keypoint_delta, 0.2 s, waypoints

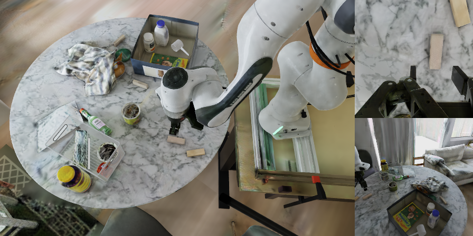R 2 873 398, 2 100 4, -21 4 -98, 53. Camera 992, 0 89 45, 100 0 0

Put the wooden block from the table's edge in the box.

R499503491495503487496497496
